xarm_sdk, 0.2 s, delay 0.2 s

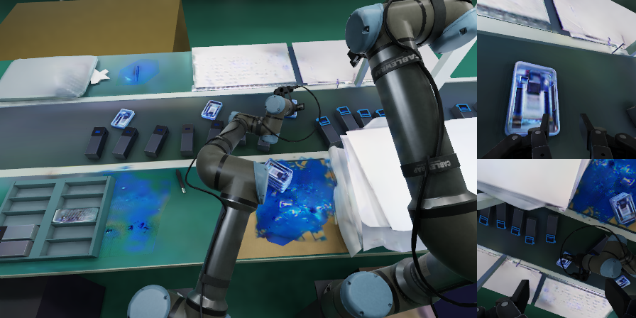R 559 -348 552, 32 -2 -95, -35 93 -14, 88. L 860 -268 52, 57 -47 -67, -21 -88 43, 40. Camera -102 40 1047, 57 -1 -82, -5 -100 -2
right.set_servo_cartesian([558.9, -347.7, 552.4, -171.6, 16.7, -157.0])
right.set_gripper_position(850)
left.set_servo_cartesian([859.8, -268.4, 51.6, 147.2, -36.8, 7.4])
left.set_gripper_position(390)

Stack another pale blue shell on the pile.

right.set_servo_cartesian([558.9, -347.7, 552.6, -171.6, 16.7, -157.0])
right.set_gripper_position(847)
left.set_servo_cartesian([869.4, -258.0, 58.3, 158.7, -41.4, -2.5])
left.set_gripper_position(850)
